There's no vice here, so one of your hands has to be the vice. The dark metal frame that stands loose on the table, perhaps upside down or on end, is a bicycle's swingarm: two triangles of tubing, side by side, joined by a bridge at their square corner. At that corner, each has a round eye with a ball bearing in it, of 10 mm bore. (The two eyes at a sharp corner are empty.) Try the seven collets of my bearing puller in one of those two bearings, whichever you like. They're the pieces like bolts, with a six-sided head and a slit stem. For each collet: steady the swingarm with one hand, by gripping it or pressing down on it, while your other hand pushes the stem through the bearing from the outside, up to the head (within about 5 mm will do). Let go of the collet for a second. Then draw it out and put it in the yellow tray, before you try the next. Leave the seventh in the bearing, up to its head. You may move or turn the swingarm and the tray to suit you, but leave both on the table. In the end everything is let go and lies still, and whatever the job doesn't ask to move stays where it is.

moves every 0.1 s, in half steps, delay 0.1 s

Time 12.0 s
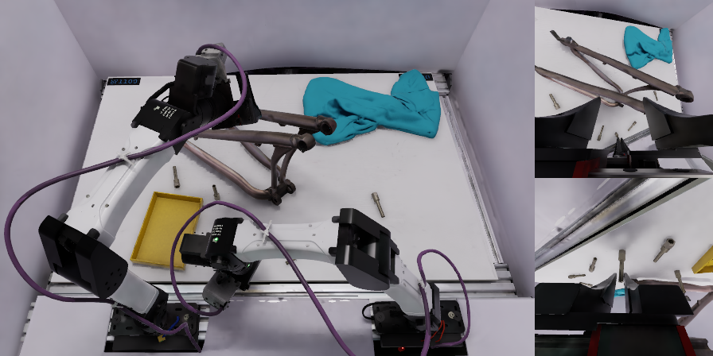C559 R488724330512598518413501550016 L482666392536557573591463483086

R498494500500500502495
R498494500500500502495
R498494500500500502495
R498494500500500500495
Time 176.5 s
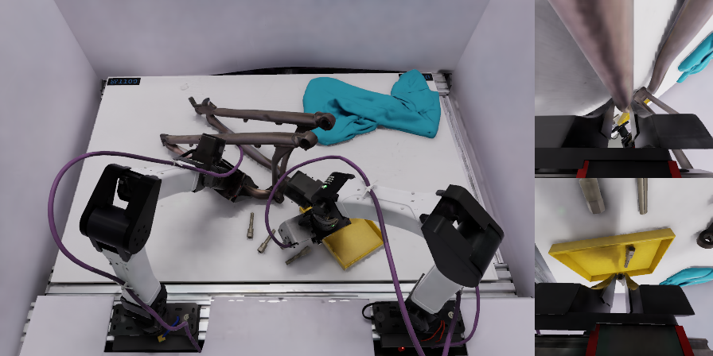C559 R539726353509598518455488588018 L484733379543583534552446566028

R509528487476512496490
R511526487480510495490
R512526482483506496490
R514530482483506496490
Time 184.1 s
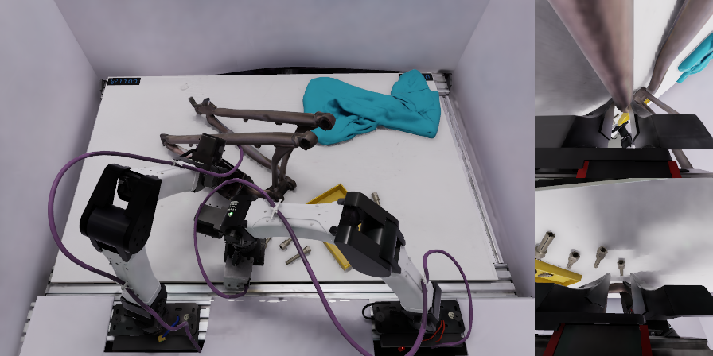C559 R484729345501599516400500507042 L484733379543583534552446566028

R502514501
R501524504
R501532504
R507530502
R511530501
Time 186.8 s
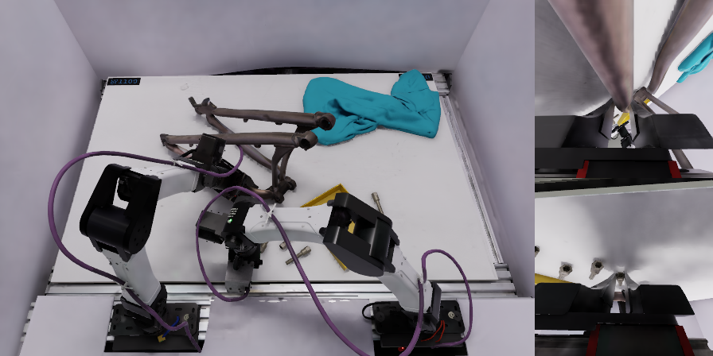C559 R483736346502598517400501506018 L484733379543583534552446566028

R502500500500500500484
R502492500
R502482500
R502470500
R504458499500502500490
R516436498505508503490
R520416497511516510490
R527396510516524521490
R539384523519530526490
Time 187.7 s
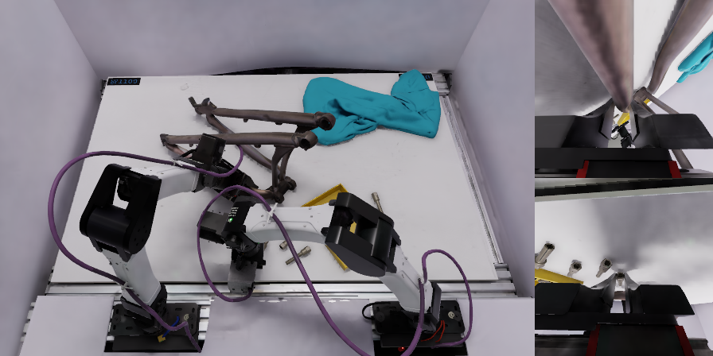C559 R487734345505598517400504508018 L484733379543583534552446566028

R537394555517526527490
R527414580515522525490
R517438584511516520490
R511478543506512517490
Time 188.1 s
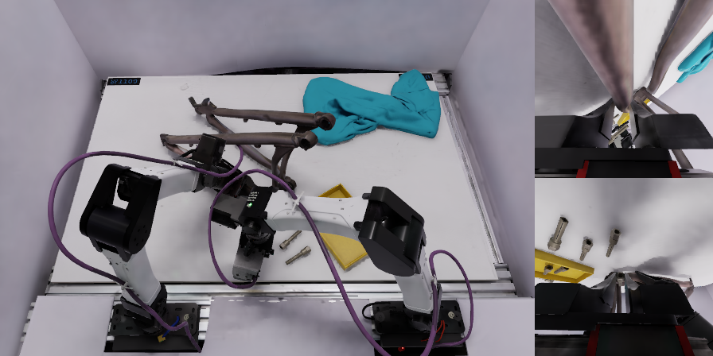C559 R493723351499598520402495520018 L484733379543583534552446566028

R498500499505506519490
R491512471503504520490
R481496474504502522490
R470488489504504524490
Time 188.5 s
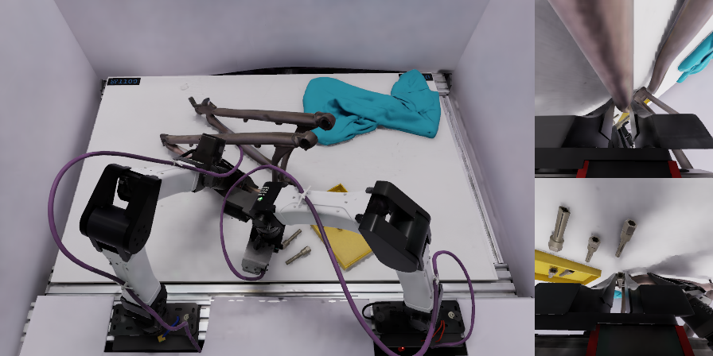C559 R499728353501598519403496525018 L484733379543583534552446566028

R467484500506506525490
R472488503506506523490
R478490502505506521490
R476486502503504520490
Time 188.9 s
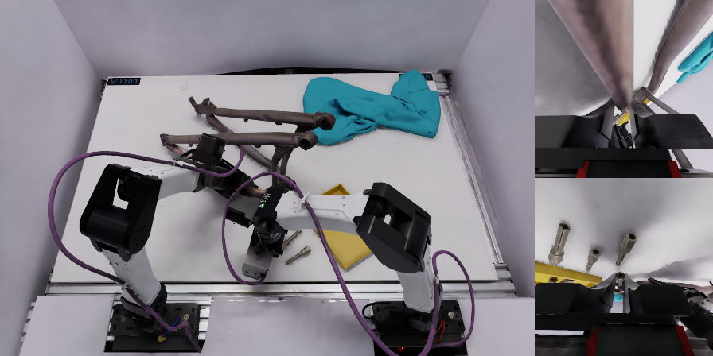C559 R499732352498598519404494526018 L484733379543583534552446566028

R475482508505504519490
R477478514505504519490
R480480518504504517490
R482482519504504516490
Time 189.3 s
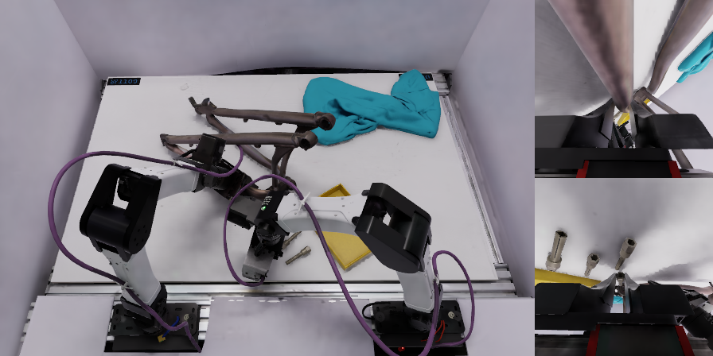C559 R498734351496598518404491526018 L484733379543583534552446566028

R482478517506504515490
R481478513505502513490
R480478509505500511490
R481478507505500511490
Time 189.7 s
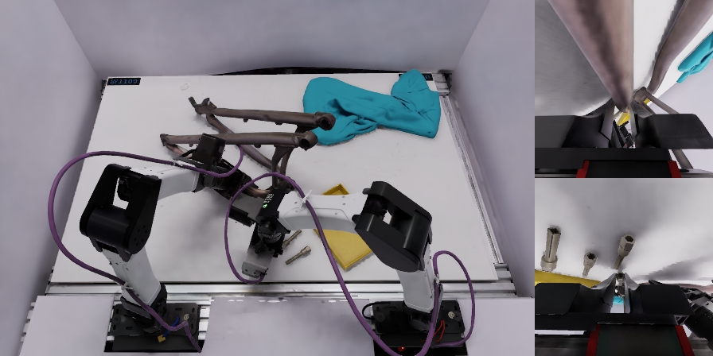C559 R498734353495598519404490527018 L484733379543583534552446566028

R481478507505500511490
R481478507505500511490
R483480506505500511490
R485480506504500509490
R489482505502500508490
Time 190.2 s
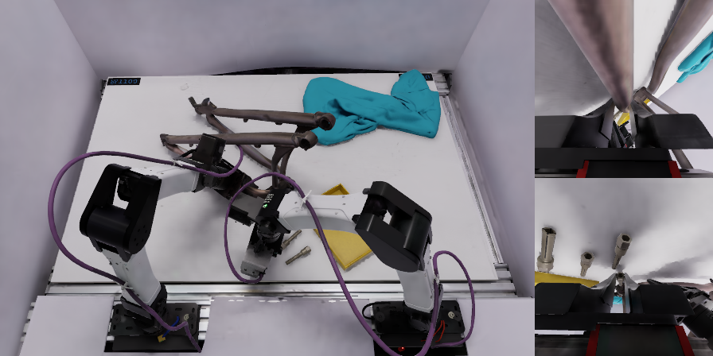C559 R497733353493598519405488527018 L484733379543583534552446566028

R494484501
R498492500
hold
hold
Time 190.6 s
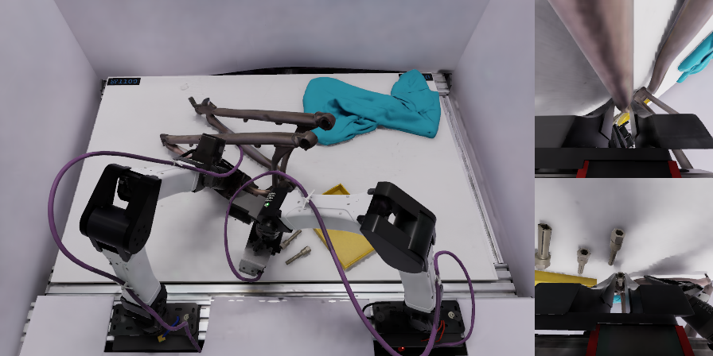C559 R496731354490597520405484527018 L484733379543583534552446566028

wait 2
R500500502500498498490
R500498502500494498490
R501498506499494496490
R504500507499494496490
R506500507
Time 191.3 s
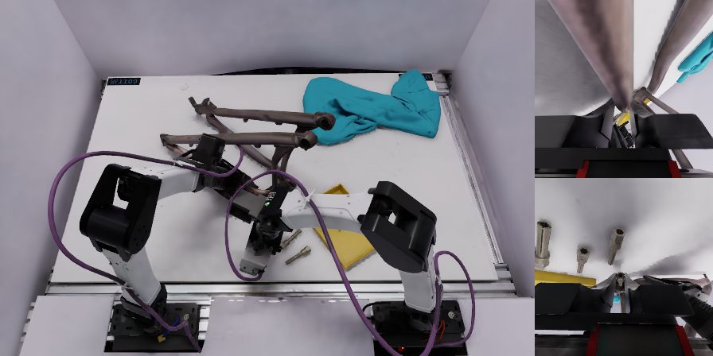C559 R496731354490597520405485526018 L484733379543583534552446566028

R506498507
R506498507
R508498506
R508498506
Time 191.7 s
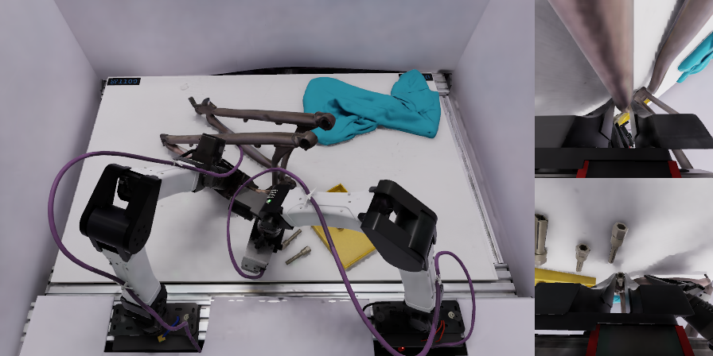C559 R497731355490598520404485525018 L484733379543583534552446566028

R510498506499498494490
R510498508
R512498507
R511498510
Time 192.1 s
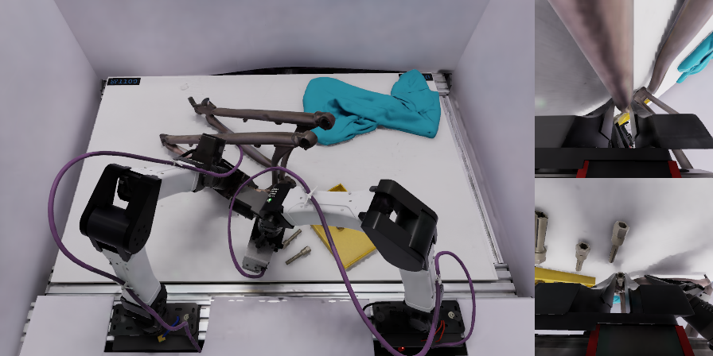C559 R497731356490598519404485524018 L484733380543583534552446566028

R508498508
R508498508
R508498506499504496490
R507498504500508498490
R509498504498510499490
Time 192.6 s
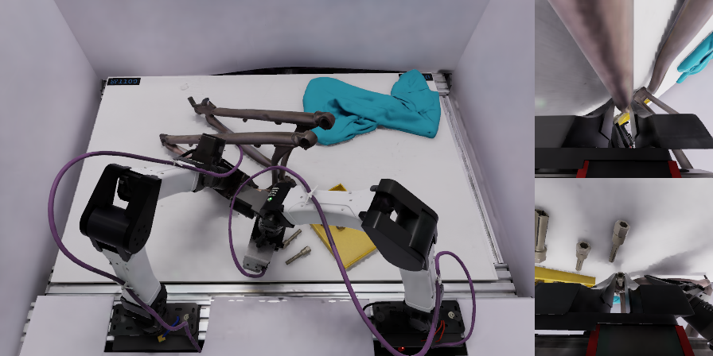C559 R497731356490598518404485524018 L484733380543583535552446566028

R509500502498514500490
R508500500498518500490
R508500500500516500490
R504500501500512500490
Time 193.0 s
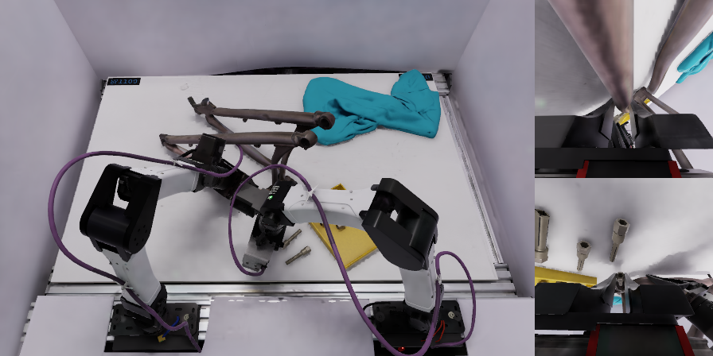C559 R498731356490598518405485527017 L484733380543583535552446566028

R504500499500510500490
R506500499500508498490
R506500499500508498490
R506500499500508498490
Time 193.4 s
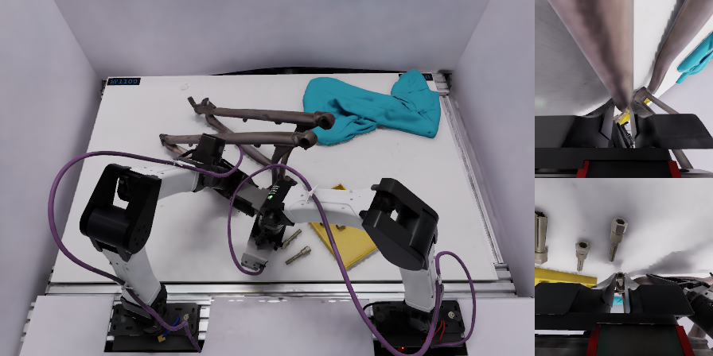C559 R497731356489598518406484529017 L484733380543583535552446566028

R506502499500506498490
R506502499
R506502499
R506502499
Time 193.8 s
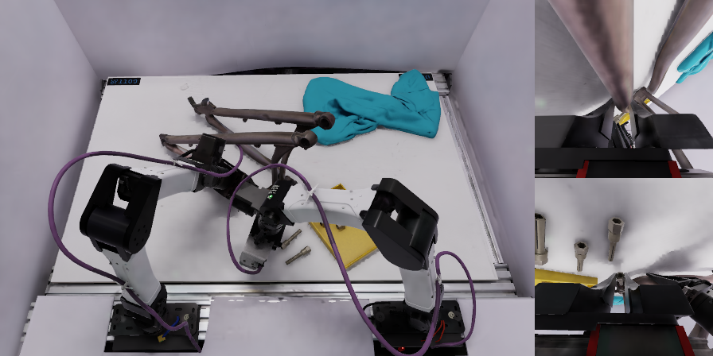C559 R497730356489598518406483531017 L484733380543583535552446566028

R508502498
R508504498
R508504498
R502506500504512501490
R498508500510524506490
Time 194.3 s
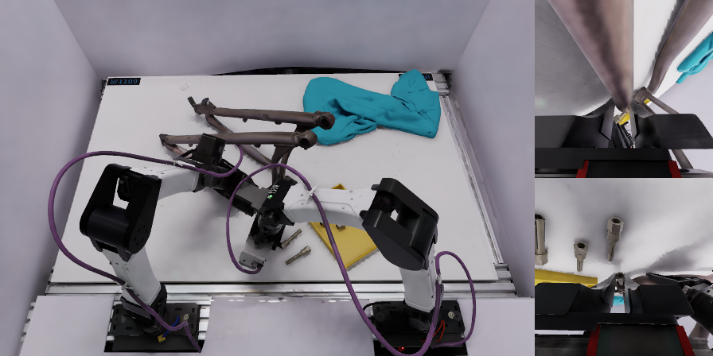C559 R497730356488598518407483532017 L484733380543583535552446566028

R493508504511532512490
R492508508510538516490
R491508513513540517490
R489510515513538519490
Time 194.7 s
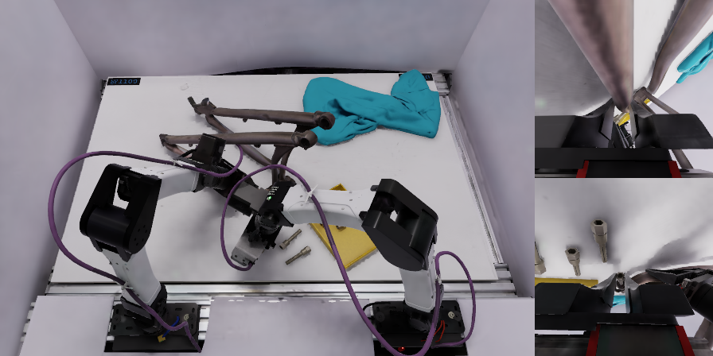C559 R495730357484596522414476544017 L484733380543583535552446566028

R495512512512530514490
R495512514514526513490
R496512516514524513490
R498514515513520511490
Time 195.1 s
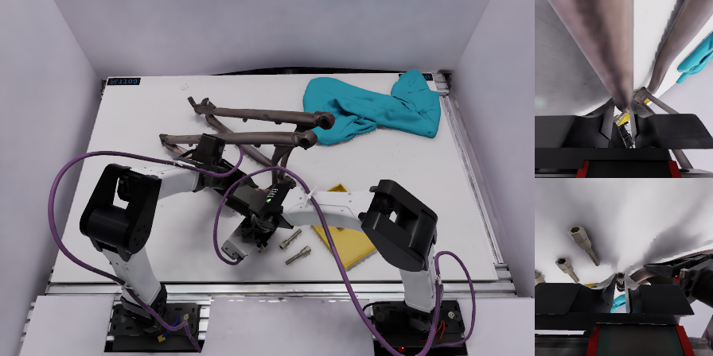C559 R493729358480594528424467556017 L484733380543583535552446566028

R500512516512516507490
R504512516509510504490
R508512515509506502490
R510514514508502498490
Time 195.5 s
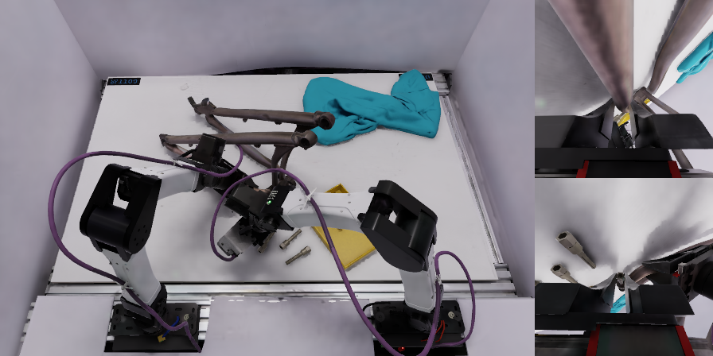C559 R492729359478592531430462561017 L484733380543583535552446566028

R509514512508500498490
R509514510506498499490
R509514510506498499490
R509514510506498499490
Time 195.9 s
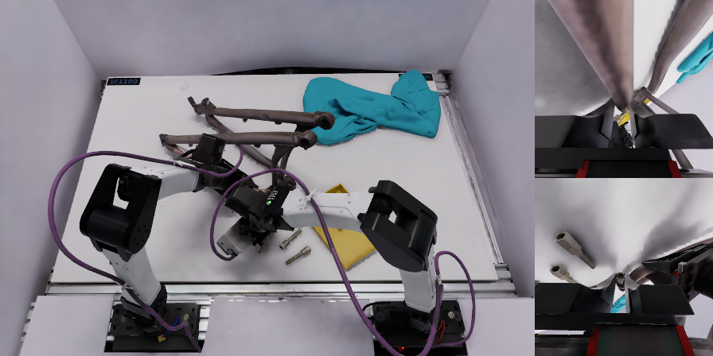C559 R492729360478592532431462561017 L484733380543583535552446566028

R508514508506498499490
R506512507
R503508503
R500506500
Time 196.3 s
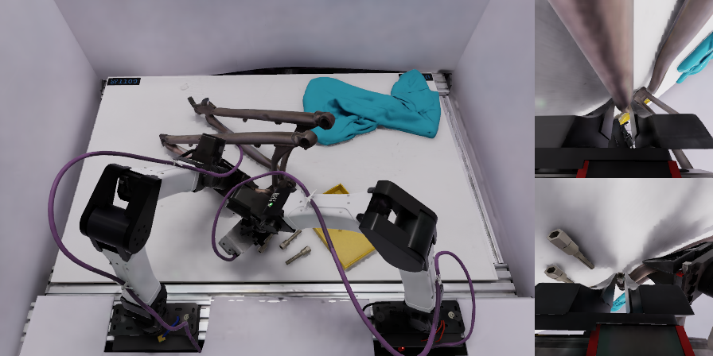C559 R493730361479591535431460560017 L484733380543583535552446566028

R500504498
R497504497
R497504495
R497504495
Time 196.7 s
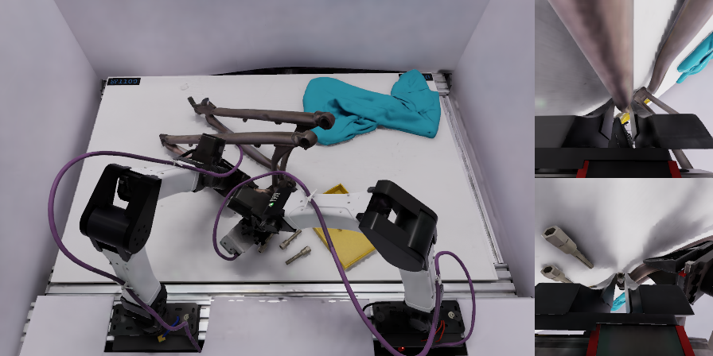C559 R494731362479591536430460560017 L484733380543583535552446566028

R496504493
R496504493
R497502495
R497502495
R497502495
R503504503498498499490
R509506512
R516508521495498497490
R521508526
R518506520
R514506515
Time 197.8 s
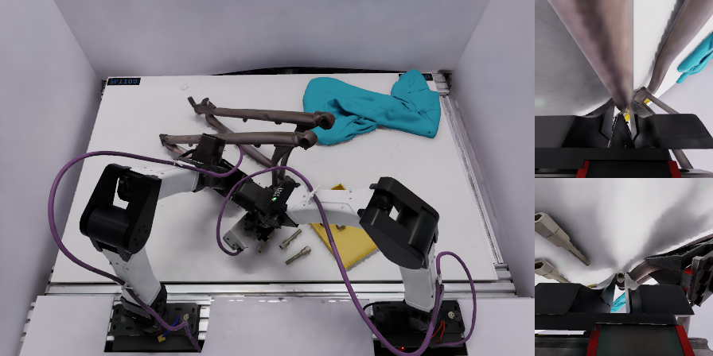C559 R496731365479591535431461561017 L484733380543583535552446566028

R511506512
R514506513
R515506517
R517506518
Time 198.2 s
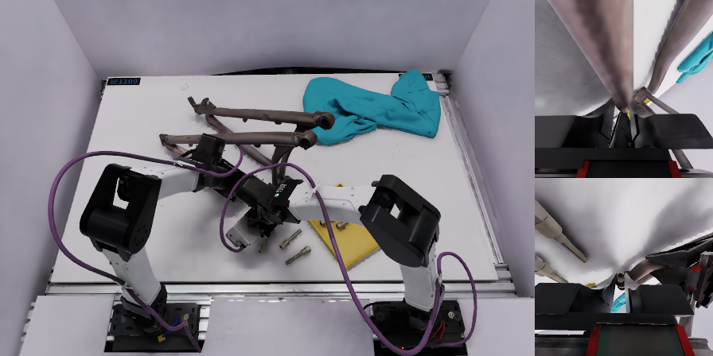C559 R497731366479592534430462560017 L484733380543583535552446566028

R514504515499498496490
R511504510
R508504506
R505502503
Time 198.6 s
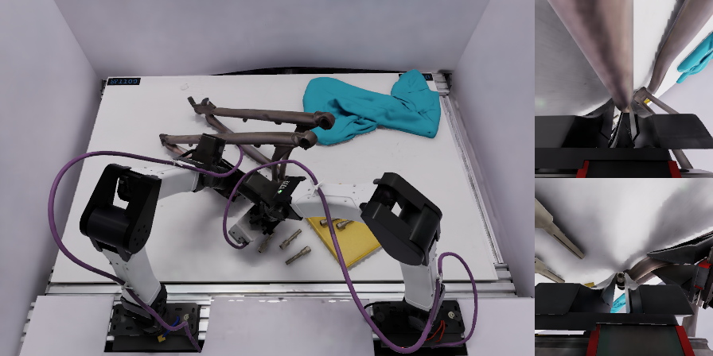C559 R498732368479592533430462560017 L484733380543583535552446566028

R504502499
R504502499
R504502501
R504502501
R504502501
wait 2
R500502500
R500502498
R500500498501500498514
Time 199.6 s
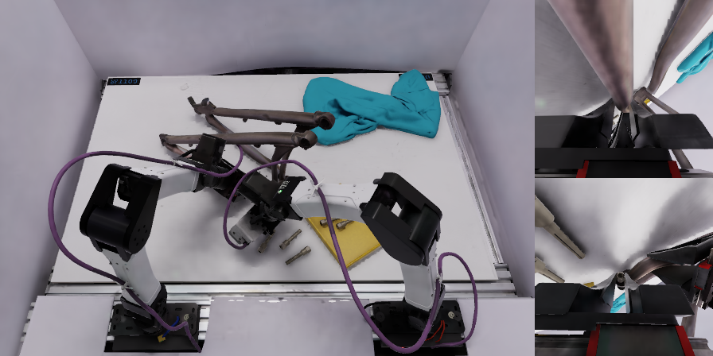C559 R498732368479592533429462560017 L484733380543583535552446566028

R498502499500500498507
R498502499500500498506
R494498501
R492498502
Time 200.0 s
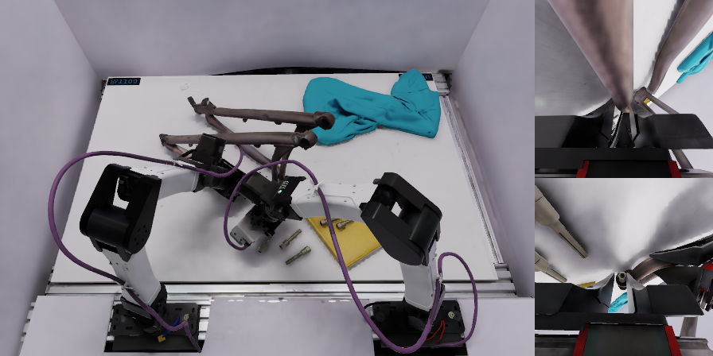C559 R499732367480592532429464560025 L484733380543583535552446566028

R492498502
R492498502
R492498500
R491494498504500501500
R493494498504500501505
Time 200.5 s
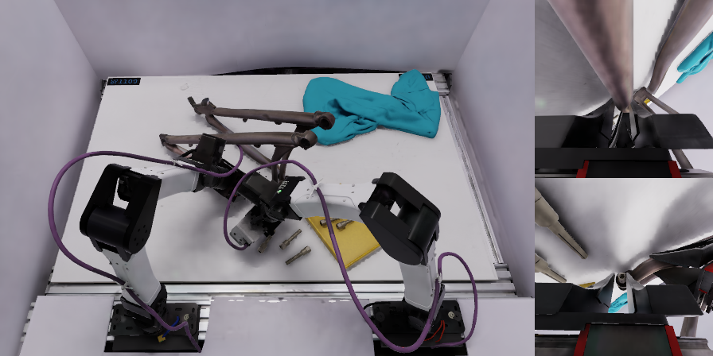C559 R499732367481593532428464560024 L484733380543583535552446566028

R496496501504500501505
R496496501
R492494502
R492494502
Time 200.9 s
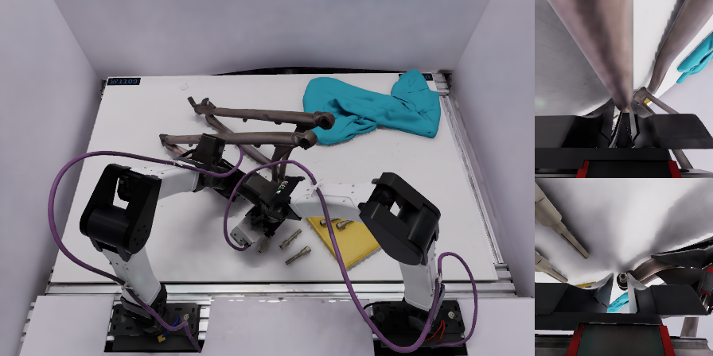C559 R499733367481593532428465560028 L484733380543583535552446566028

R494494501
R492494502
R494496501
R494496501
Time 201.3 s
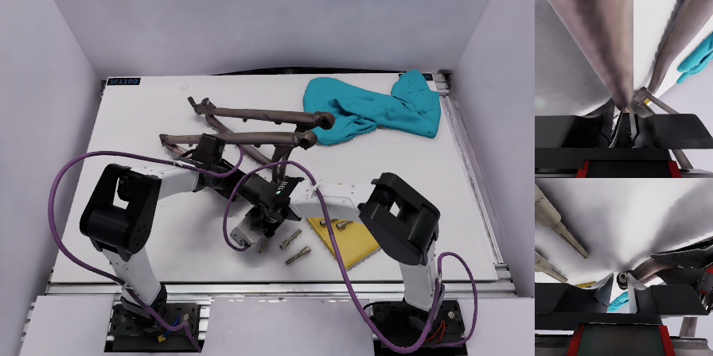C559 R499732367482593533428465560029 L484733380543583535552446566028

R494496501
R496496501
R497496503
R497496503
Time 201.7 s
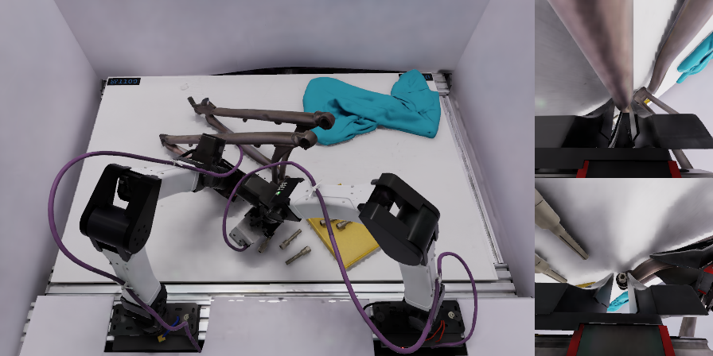C559 R499732367481592534428464560029 L484733380543583535552446566028

R499496502
R499496502
R499496502
R499496502
R499496502
R499496502
R499496502
R499496502
R496496501
R494496500
R494496500
R494496500
R494496501
R494496501
R494496501
R494496501
R494496501
R494496501
R494496501
R494496501
R494496501
R494496501
R494496501
R496496501
hold
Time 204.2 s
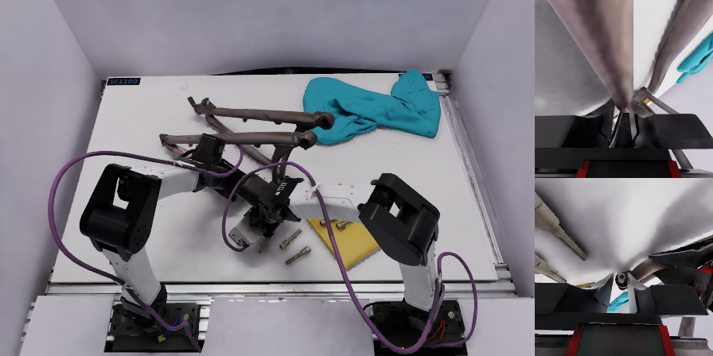C559 R498732367481592534429463560029 L484733380543583535552446566028

hold
hold
R500500500500500502472
R500500500500500502472
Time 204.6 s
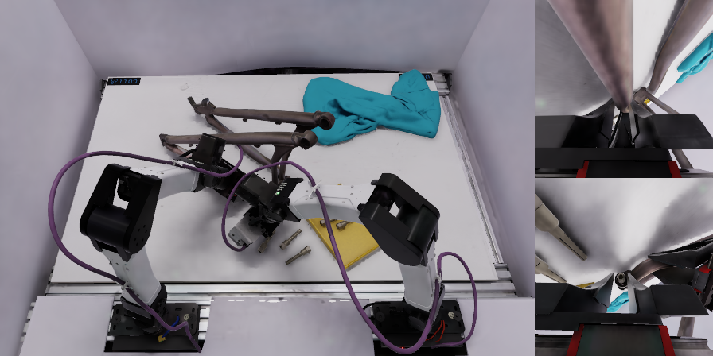C559 R498732367480592534429463560024 L484733380543583535552446566028

R504502499500500500482
R504502499500500500484
R504502499500500500484
R504502499500500500484
R504500501501502498490
R504498501
R498498492
R492496485
R486494477503502497490
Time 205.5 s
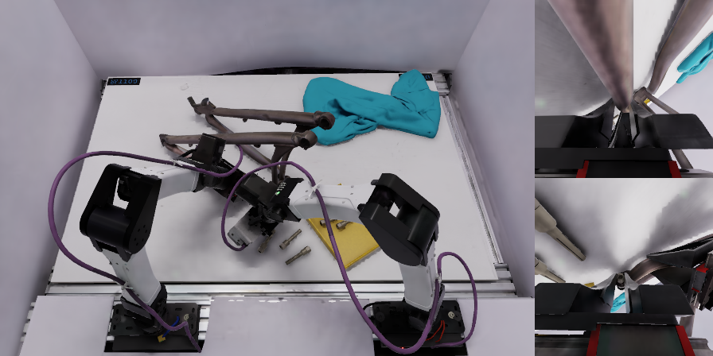C559 R498732367480592534429462559017 L484733380543583535552446566028

R480492470
R478492469504502499490
R479492468502504501490
R478492471503504503490
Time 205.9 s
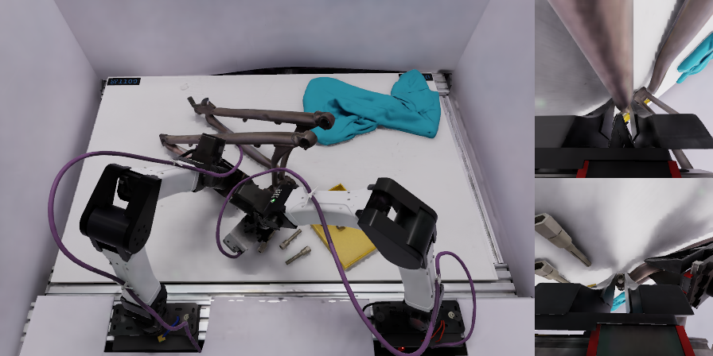C559 R495731363480591535428462558017 L484733380543583535552446566028

R478490471503506503490
R478490469503506503490
R478490471503506503490
R481490474503506503490
